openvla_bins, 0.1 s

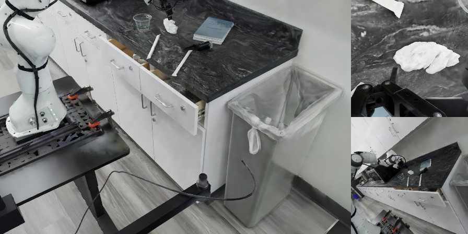R -42 -528 1653, 19 57 80, -36 -72 59, 87. Camera 762, 0 -76 -65

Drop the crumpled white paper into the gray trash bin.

127 128 129 133 142 147 253
